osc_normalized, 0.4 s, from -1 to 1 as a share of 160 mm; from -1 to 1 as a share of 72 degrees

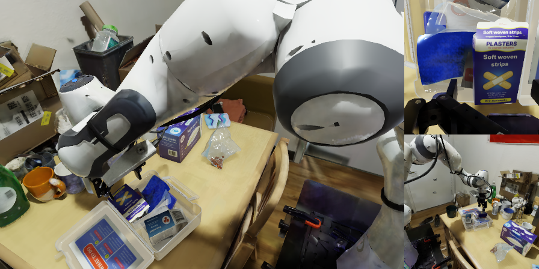R 637 102 117, -3 -11 -99, 25 96 -12, 89. Camera 214 420 673, 39 -70 -60, -88 -48 0

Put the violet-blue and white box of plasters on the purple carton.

[-0.001, -0.003, -0.002, 0.000, 0.000, 0.000, -1.00]
